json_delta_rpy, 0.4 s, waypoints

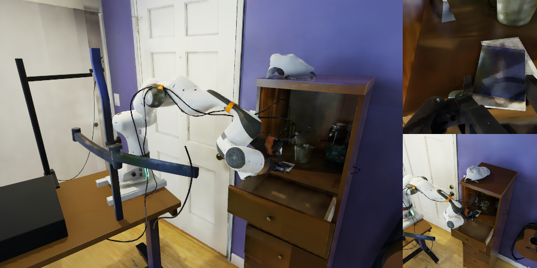R 678 340 -368, -14 90 -42, 99 16 1, 56. Camera 1202 -466 77, -75 58 -31, 61 79 0

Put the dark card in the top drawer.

{"arm": {"position": {"x": 2.9, "y": -11.3, "z": 19.0}, "rotation": {"roll": 0.0, "pitch": 0.6, "yaw": -0.1}, "grip": 0.17}}
